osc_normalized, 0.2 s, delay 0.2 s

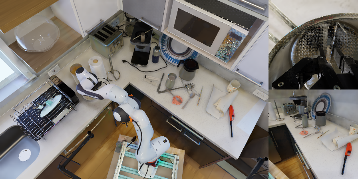R 640 -393 33, -7 2 -100, 55 84 -2, 25. Camera 56 276 1502, 13 -48 -87, -97 -25 0

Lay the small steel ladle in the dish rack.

[-0.003, 0.001, -0.001, -0.005, -0.001, -0.007, 1.00]
